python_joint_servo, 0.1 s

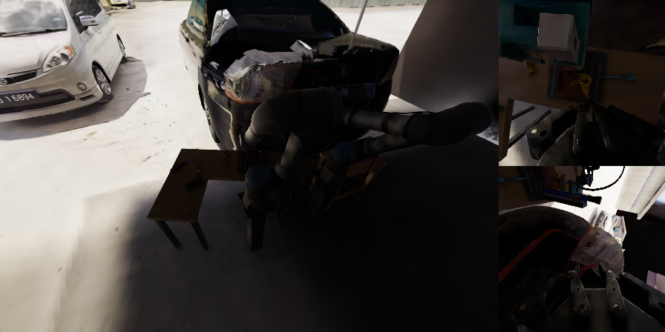R joints -86 -52 -149 0 118 -121, 362 -235 968, 79 52 -32, 6 45 89, 42. L joints -98 -77 -150 -31 93 5, 306 86 657, 22 3 -98, -23 -97 -8, 9. Camera -509 482 1448, 66 -24 -71, -35 -94 0
right.servo_j([-1.500, -0.907, -2.603, -0.003, 2.055, -2.117])
right.gripper.move(0.042)
left.servo_j([-1.718, -1.351, -2.610, -0.539, 1.630, 0.087])
left.gripper.move(0.009)

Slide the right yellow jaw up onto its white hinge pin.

left.servo_j([-1.716, -1.374, -2.608, -0.510, 1.642, 0.065])
left.gripper.move(0.000)
